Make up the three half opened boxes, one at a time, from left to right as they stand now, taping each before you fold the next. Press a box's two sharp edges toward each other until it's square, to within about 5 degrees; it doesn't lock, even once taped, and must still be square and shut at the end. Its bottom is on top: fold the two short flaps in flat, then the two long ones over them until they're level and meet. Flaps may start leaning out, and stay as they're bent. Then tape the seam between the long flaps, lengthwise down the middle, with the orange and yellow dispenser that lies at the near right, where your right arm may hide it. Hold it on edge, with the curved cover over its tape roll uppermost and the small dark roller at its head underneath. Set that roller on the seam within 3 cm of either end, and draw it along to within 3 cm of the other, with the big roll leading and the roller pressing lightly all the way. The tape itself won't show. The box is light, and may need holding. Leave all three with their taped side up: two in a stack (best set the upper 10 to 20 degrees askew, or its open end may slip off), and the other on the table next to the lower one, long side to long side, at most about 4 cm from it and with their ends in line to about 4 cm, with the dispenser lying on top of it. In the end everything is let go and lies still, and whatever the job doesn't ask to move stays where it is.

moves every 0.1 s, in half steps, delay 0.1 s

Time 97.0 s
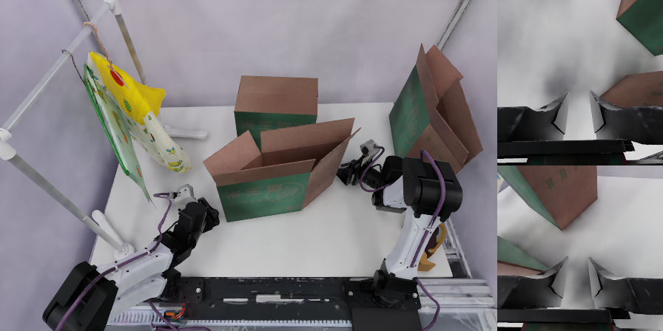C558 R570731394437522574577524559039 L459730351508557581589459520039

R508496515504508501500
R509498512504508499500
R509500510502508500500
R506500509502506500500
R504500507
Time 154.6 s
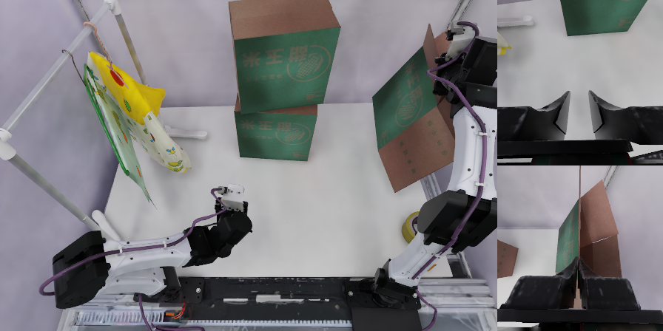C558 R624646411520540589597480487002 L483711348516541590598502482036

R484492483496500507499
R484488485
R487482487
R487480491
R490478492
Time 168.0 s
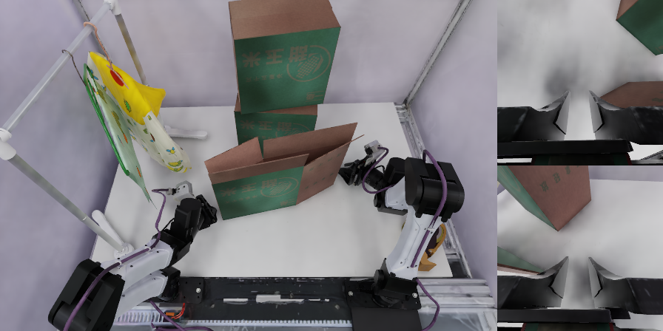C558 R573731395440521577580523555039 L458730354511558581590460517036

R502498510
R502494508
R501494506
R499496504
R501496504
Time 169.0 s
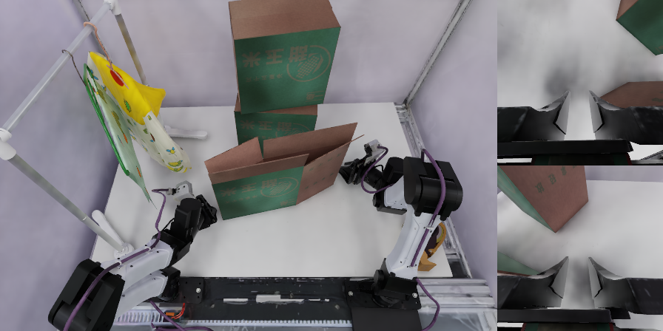C558 R574731396442521579581523554039 L458730354511558581590460517036

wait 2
R488498493502500500500 L504500501
R479496489 L511500502502498500500
R469498483 L514504497498498500500
R465502473 L513504495498498500500
R466504469 L520490499500496500500
R466502469496504501500 L523480503
R466494479498500500500 L523472501502492500500
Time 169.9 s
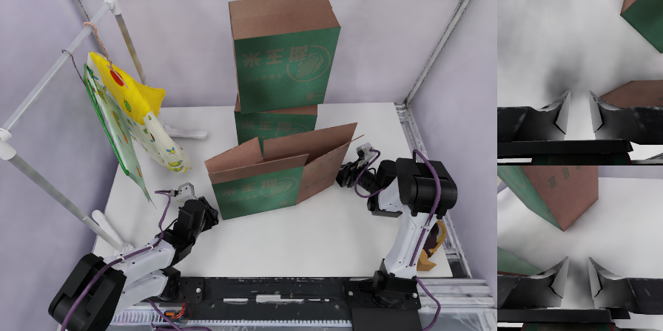C558 R567732393440521577580523556039 L459732352509560580591462519036

R466490486500498500500 L521464503505488497500
R460488487500494500500 L516466498505486497500
R452488487498492500500 L518468498509486494500
R442488483499488502500 L525468500508488490500
R436488482499484502500 L531468501509490487500
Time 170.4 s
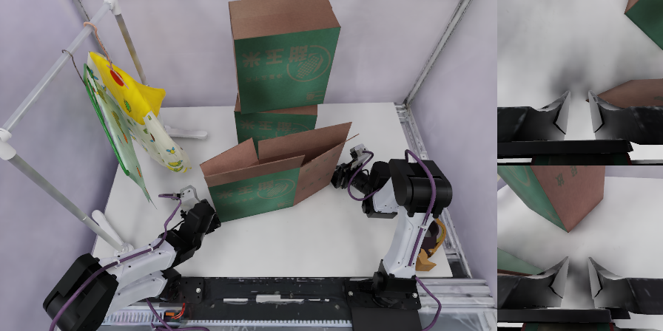C558 R562732393441522578581521555039 L459731349501560580591466525036

R431488479497482503500 L537468501509492486500
R431488479497480505500 L542470502508494484500
R436488480497482505500 L540472503508492484500
R445486486497486505500 L532476505507490488500
R450484489499488502500 L526478504506488490500
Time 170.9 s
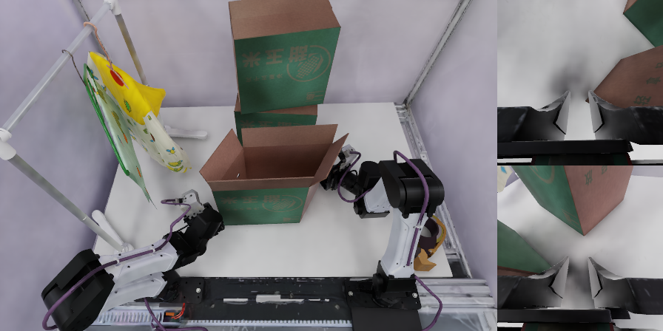C558 R552732391434522572575521562039 L462731347499559581589464527036

R456486490499490502500 L522478505506488492500
R465486492499492502500 L519478504506490492500
R478486495 L516478506506492492500
R483486496 L516478506505494495500
R483486496499496502500 L518480506505496495500
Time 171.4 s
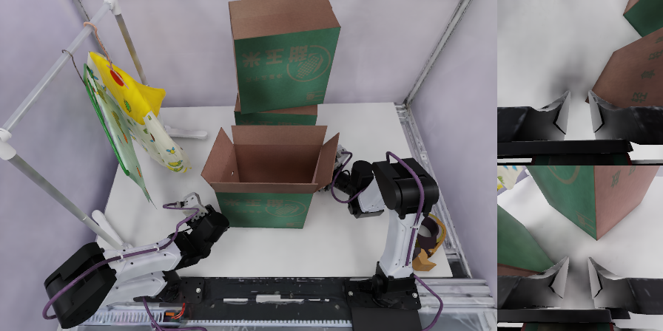C558 R545732389430522568572522566039 L464731346497559581587462531036

R478486495 L520480506505498497500
R474484496500494502500 L522482505
R476484495 L521482503
R483486496 L520482506
R491486498 L518480506
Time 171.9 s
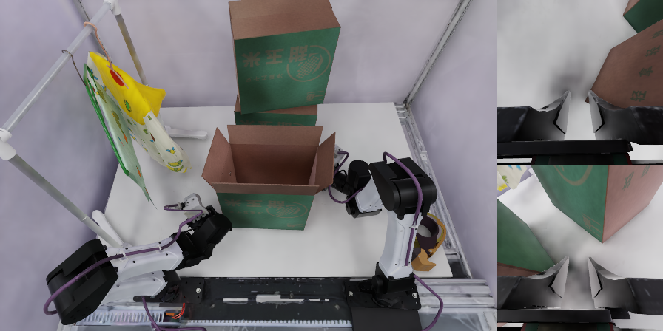C558 R542731389428521566570522568039 L465731345496558581587462532036

R496488499 L516482506
R496488499 L516482506
R496488499 L516480506
R496488499 L514482507
R496488499 L508488506
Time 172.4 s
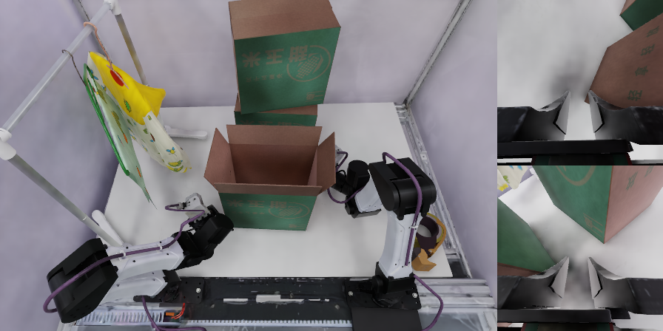C558 R541731389428522566569523568039 L466730346497558581587461531036

R498490500 L501494504
R502492501
R502498501
hold
hold
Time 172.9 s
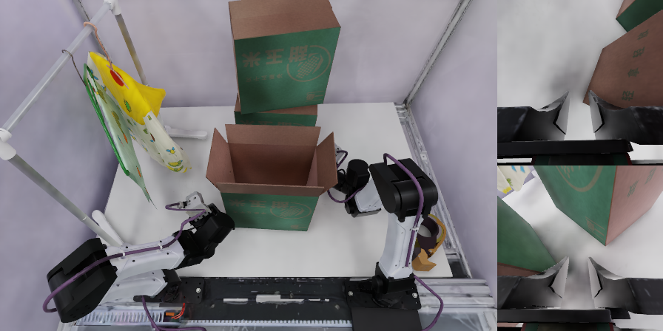C558 R540729389428521566569523569039 L467729346497557582586460531036

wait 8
R521512487486490495484 L476502477487518513488
R539522474473482490484 L452504456477534526488
R542480461472474488484 L455466467475546526487
R537428456481470488495 L467440483475552526495
R523390441489466490493 L483422496476558528493
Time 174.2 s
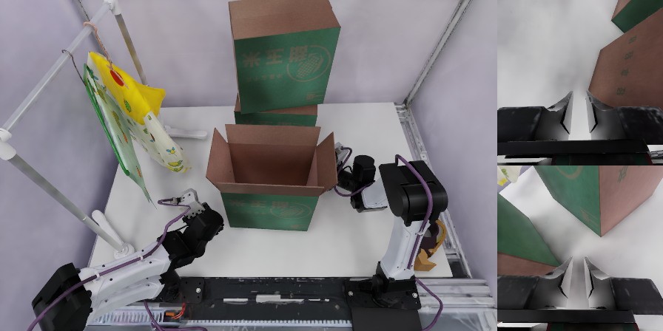C558 R547727387426530560567526569021 L461719346503557582590463523021

R516382430489464490500 L498410500475564526495
R520396419485468489493 L500408498476566522493
R522410412481472488500 L500408498476568520500
R520414403480474486494 L498410500476566518494
R517410397482474484500 L501414504471566517500
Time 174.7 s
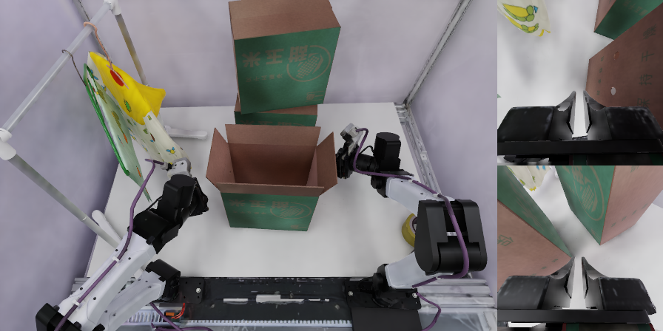C558 R551701380421533552559517579013 L458697352514563577596474504013

R509404393483474481495 L508412508471566515500
R506398388485472479500 L513408513472564513500
R503390399491478478500 L523400525477556508500
R503382411495486479500 L529396536482548504500
R477398431496492482495 L556398528490536500491
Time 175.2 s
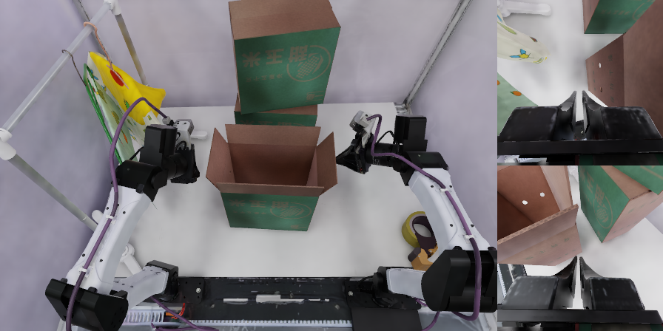C558 R554672367421542545552504585005 L457673363526574562596485478010

R455418449494498483495 L580410518493528498491
R416448469490496486500 L607436501497520495500
R401464489487498487500 L624450495501514494500
R395488507489500490500 L626484495502508491500
R394512519490500492500 L627508498502504489500
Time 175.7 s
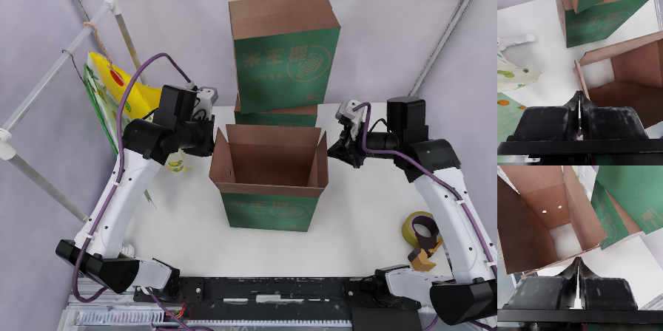C558 R538656360422547541544495590000 L477657366536572559592485462000

R410558503486494495500 L590562481489504498500
R423582488485486499500 L560604465481506507500
R489554498493490512500 L520550454485506506500
R546518514499496521500 L500472447494510499500
R592474523509500529500 L496372466516504482500
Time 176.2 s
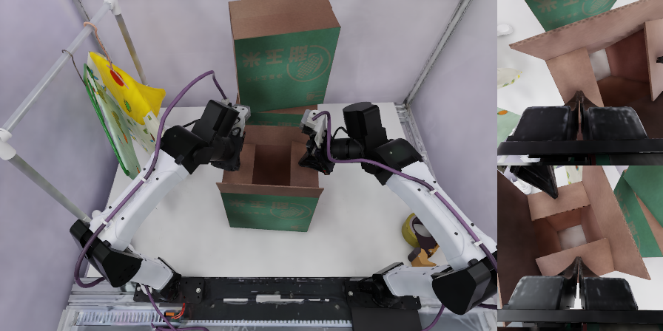C558 R527666359421551533539501592000 L487669360534579551590488459000

R608450522518498533500 L497324478530498472500
R577458521513480530500 L519354450532498470500
R546474530506464525500 L540402417528500473500
R514484542496452519500 L563460386523504476500
R501484547492448518500 L577484383523504474500
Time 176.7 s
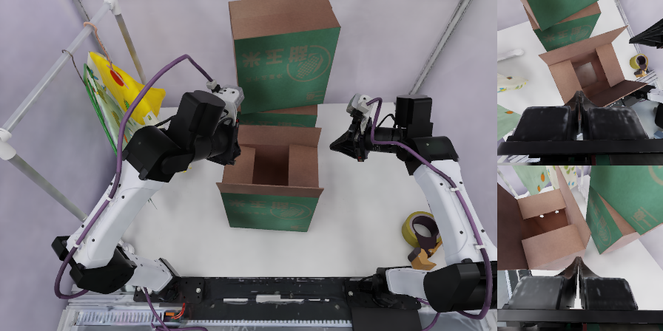C558 R548659371415536538541500591000 L492642348548561564586484451000

R496466579504456518500 L596492385521508468500
R495450610515466521500 L615488386520514462500
R467470584511476522500 L624520425513510468500
R438500542501482522500 L623554464507504476500
R414540477485486514500 L609586507500500490500
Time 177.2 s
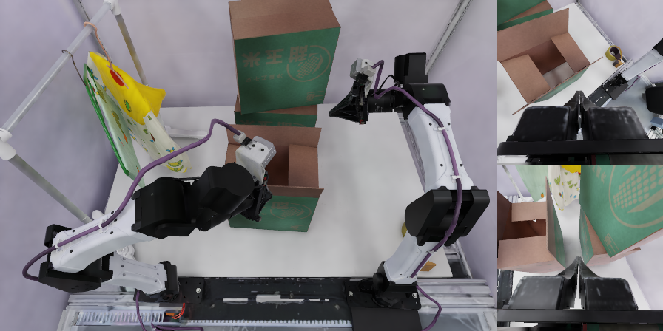C558 R547654390408529527526494596000 L509645324563549561575481437000

R403554447475486508500 L604602521498504500500
R422514430485488499500 L580556551499504494500
R449472432501494494500 L557510575499506488500
R474464432507498494500 L537484602502502481500
R485480421 L530480608504504481500
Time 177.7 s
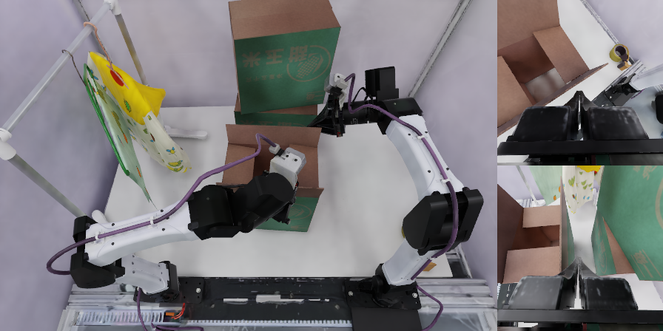C558 R533659382406530518519500598000 L521660333559551563578483440000

R491510426 L533504587504508483500
R491528438489498498500 L535526570505510486500
R493534463491498498500 L525554545502510493500
R494534477496500499500 L515584527498510500500
R495546481495500497500 L514568515496510501500
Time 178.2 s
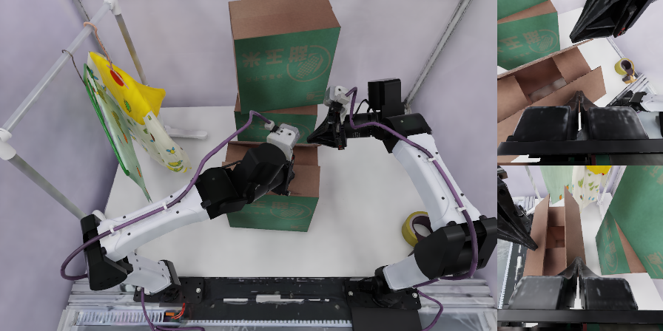C558 R532658371407531518519498598000 L522664349559548566580480443000

R493554481 L514544507498510499500
R492562477493498496500 L517514502499510496500
R492570475490498494500 L515516501500508498500
R495558472484498494500 L505526497495508503500
R499542471483498496500 L498536492492508508500
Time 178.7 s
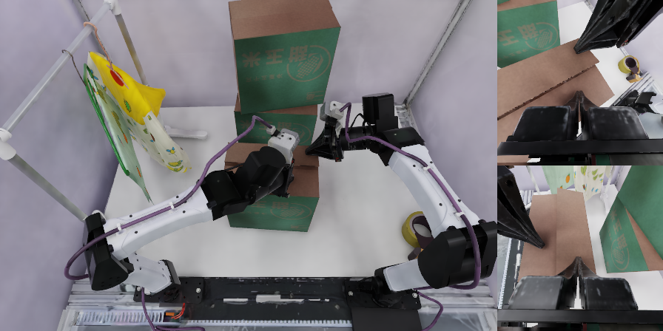C558 R531668367408534518519500598000 L523669350559549565579481442000

R500492482489498498500 L499500496495506505500
R497460486492496500500 L503464497497506503500
R497446488496496499500 L506450499498506500500
R495442495500496500500 L508438500499506496500
R495478495494496499500 L504462499
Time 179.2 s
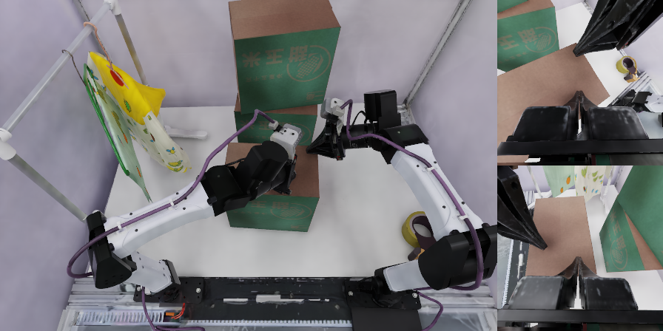C558 R531661367408534519519498598000 L524664350560548564579480441000

R496508491487496499500 L500488498
R496518493485496499500 L500506498497504503500
R495518495487496499500 L500508498
R495516495489496498500
R495516495489496498500
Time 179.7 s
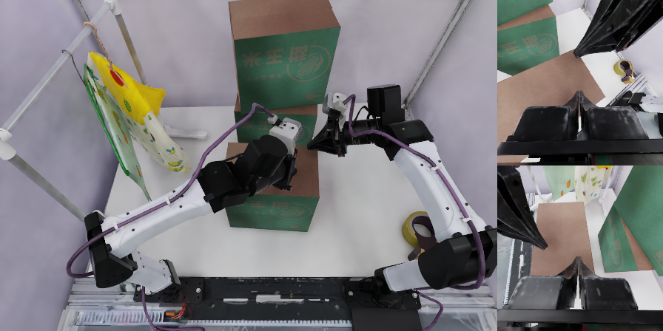C558 R532659366408534519519498598000 L524661351560548564578480441000

R495512495492496500500
R495504495
R497496497
R497494497
R498494499
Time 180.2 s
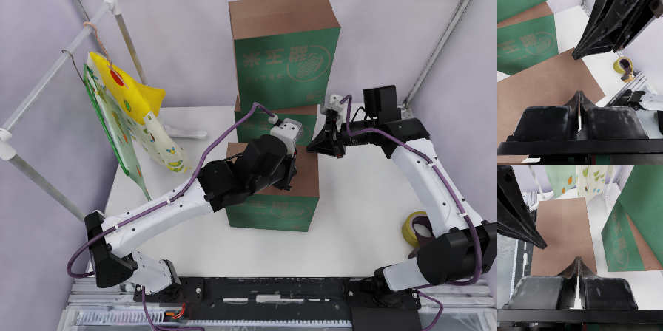C558 R531661366408536517519502598000 L524661350561549562578479440000

R498496499
hold
hold
hold
hold
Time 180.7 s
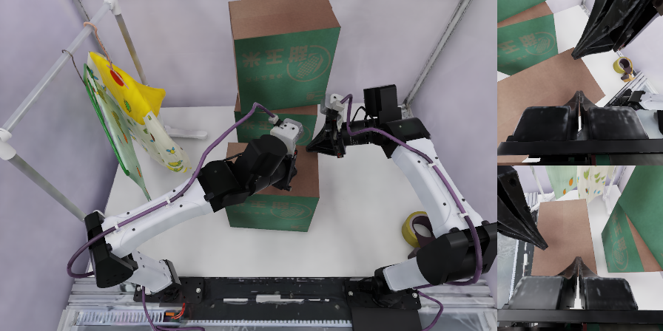C558 R531660366408535516518502598000 L524661350561549562577479440000

hold
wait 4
R552510496495526495514 L476474518497488470514
R603520492489550490508 L451452536492476440508
R644534484485568487513 L419444548492466422513
R667540483486580485500 L404432547494462413500
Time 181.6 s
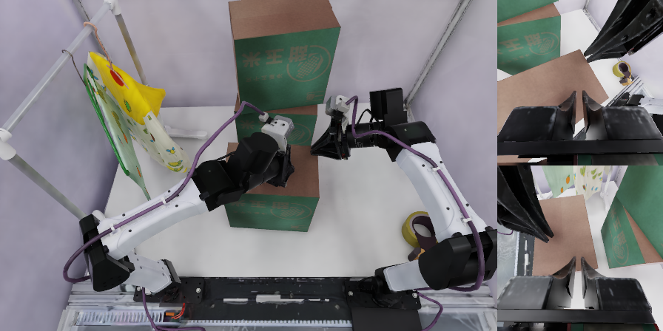C558 R537661365410536524527504596009 L519661354561545565579471446010

R661556478484580483511 L407428541499464410511
R657578477478578485507 L411438540500466412507
R655592475476580485512 L407456541500468416512
R654598474476580485508 L404462539502468415508
R651598468478580485512 L402468536504468415513
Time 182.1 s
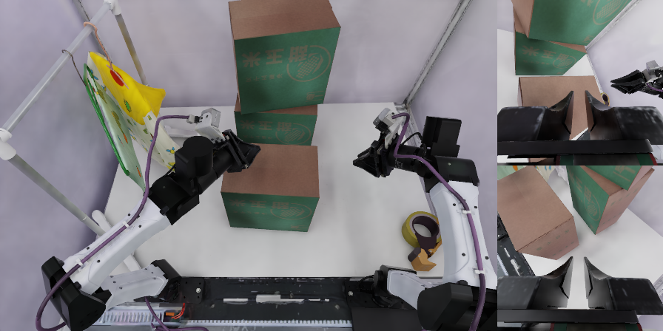C558 R567669361432544559567505574024 L496654365554519582570435469024

R650594466480580484507 L401470532508468412508
R652594464482580484511 L404480527510470411512
R654594463484580483507 L405490525511472409508
R655590459486580483512 L424516516506478412513
R654586455488580482507 L439534510504482415508
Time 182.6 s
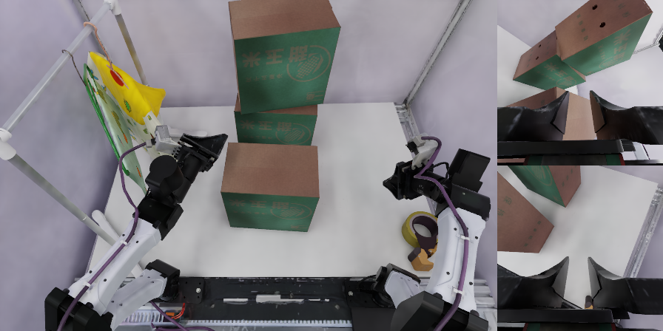C558 R593685354468556576594506535039 L474656373533498594540410484041

R654582449490580482511 L471548501498492424511
R655578444491580480507 L491556498495498435506
R652578437489580480512 L500546498492500450506
R648576432489578480508 L503536495495500462500
R631570430490570484510 L500512492500498473500
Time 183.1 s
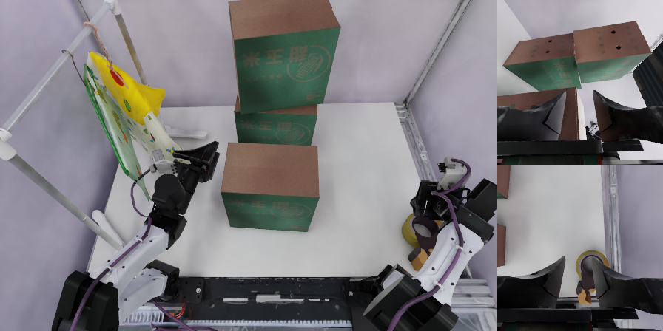C558 R619700344508563577599501489055 L470670375526496596509401493054

R615566429489564486505 L498500492504498483500
R587554442490550492506 L500498492504500489500
R563546454492538494500 L500500492502500491500
R542530469495526495500 L500506492501500494500
R528522479497520495500 L500508492
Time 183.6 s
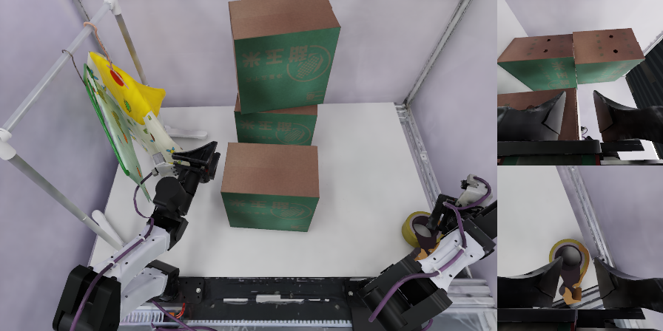C558 R634710335531567568592496462065 L469670375525493597502400492054

R519516483497514495500 L500508492
R515514484497514497500 L501504494
R513516485497512497500 L501498496
R512516483495512497500 L501496498
R511514485498510499500 L500496498
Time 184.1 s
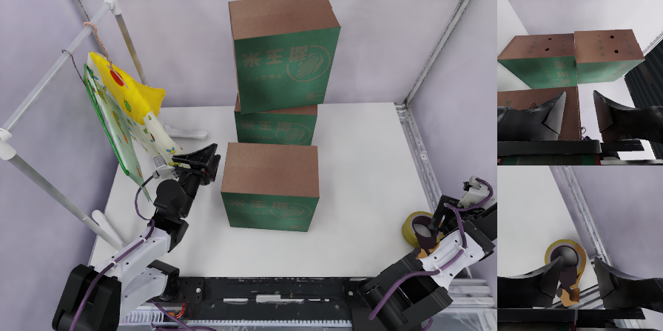C558 R636711334534567566591495459065 L469672374525493597499400493054

R510506489498508499500
R507500496
hold
L500504502
L500504502
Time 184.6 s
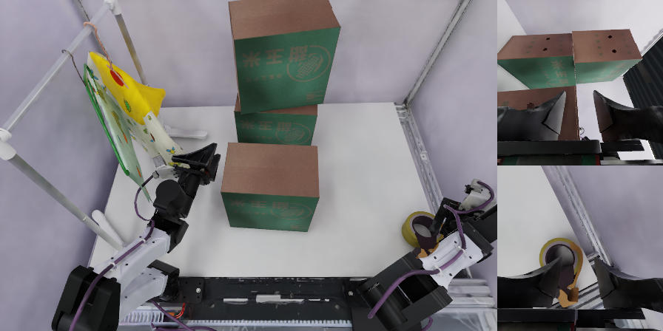C558 R637712332538568563589493455065 L469671374525492597499400492054

R496498501 L500504502
R496500501 L500504502
R496500501 L500504502
R496500501 L500504502
R496500501 L500504502
R496500501 L500504502
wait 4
R505512505503500495500
R514524509506500490500
R514540509506500490500
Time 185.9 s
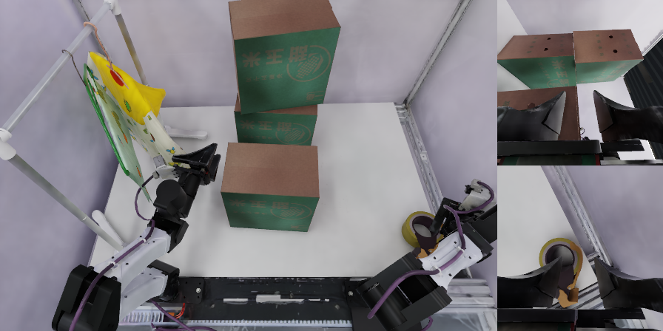C558 R637713332538567563589493454065 L469671374525492597499400492054

R519544510506502490500
R512554507501502496500
R504562501498502500500
R504544501
R509520502
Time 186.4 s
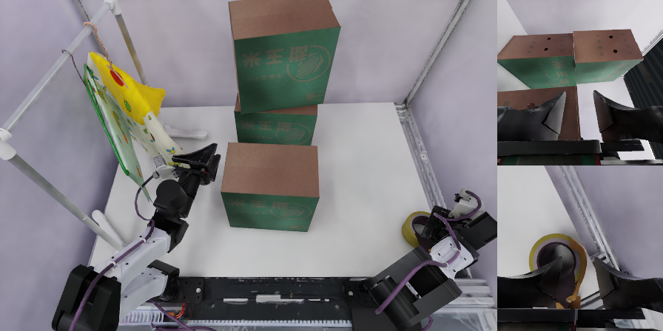C558 R635726331536569562589495455065 L469671374525492597499400492054

R514498507502502493500
R512498505
R509500504501502496460
R507502502500502498460
R504504501500502498460
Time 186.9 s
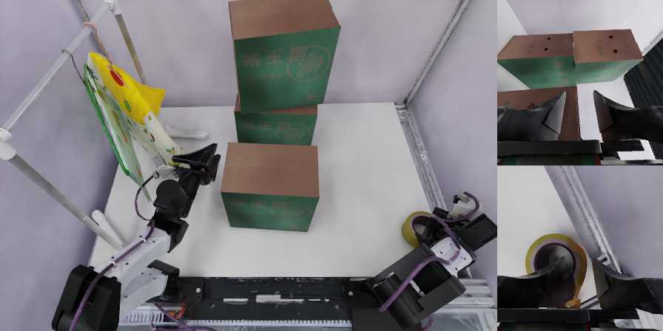C558 R637726332538567564589493454029 L469671374525492597499400492054

R504504499498502500471
R501504498498500499474
R501504498498500499474
R501504496498500499474
R501504496
R489514490493500506490
R477524483491500513490
R482496484492502510490
R487466487492502508490
R485432497498500499490
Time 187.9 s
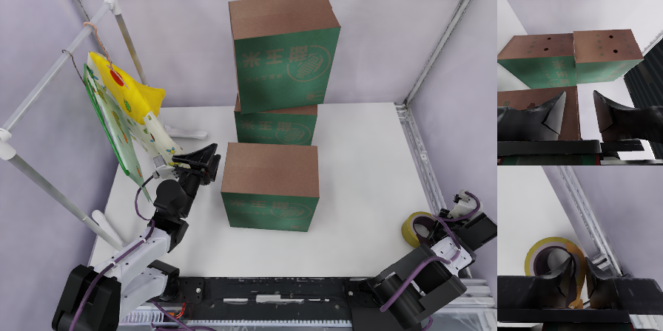C558 R637726332538567563588494453026 L469671374525493597499400493054

R484398512504498489490
R473366541516488472490
R463348560526482461490
R447344564533478455490
R440346560536478454490
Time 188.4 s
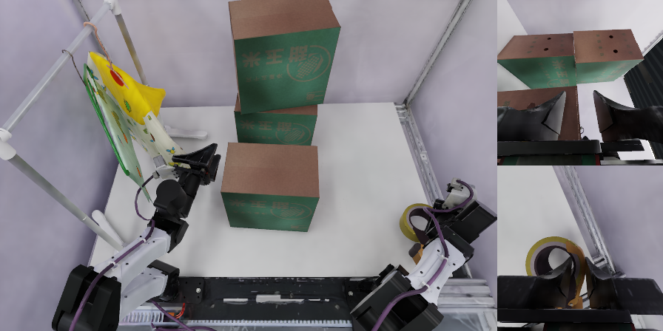C558 R630712336540562568591484461026 L469671374525493597499400493054

R438344552540478453490
R437336548546478452490
R436330542550476453490
R433320537555476454490
R429310529561474455490
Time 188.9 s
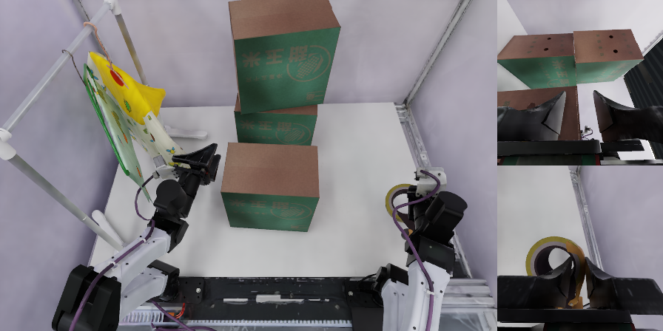C558 R613694346533539586592467479025 L469671374525493597499400493054

R428298525565474454490
R425290514570474457490
R425284505573474460490
R426282493577474467490
R428284482575476472490
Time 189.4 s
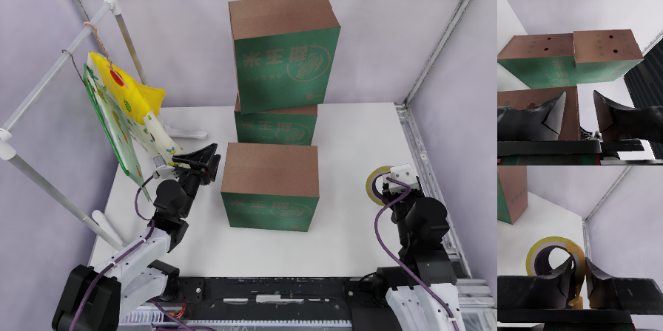C558 R593674351512511599586449496025 L469671374525493597499400493054

R425288471573476480490
R421290463570474485490
R431308459564474493490
R443326458555478499490
R467358465545486506490
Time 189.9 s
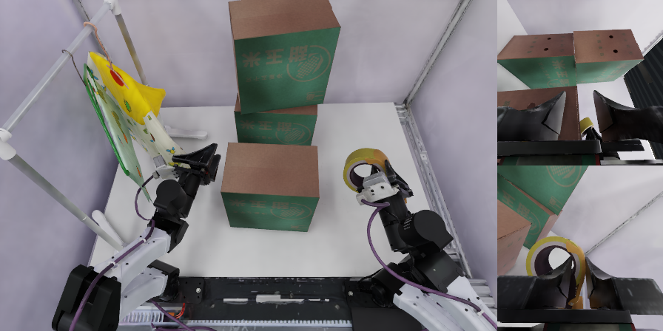C558 R569651349480483596575434504025 L469671374525493597499400493054

R482378469537490510490
R504396474530496513490
R518408479526502514490
R522412480523502517490
R520416481523500517490
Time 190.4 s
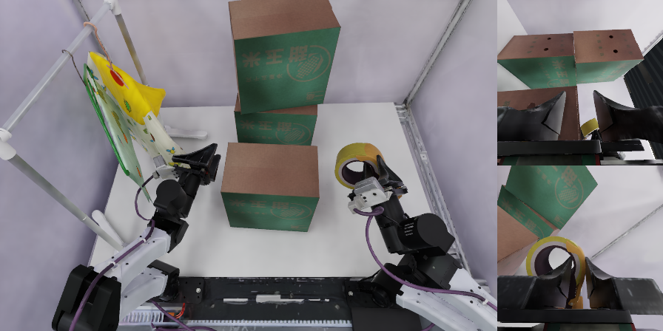C558 R565646347476477594573432502025 L469671374525493597499400493054

R520420481521500518490
R518420479521500518490
R516426482520498516490
R513446485515500513490
R506476492508500506490
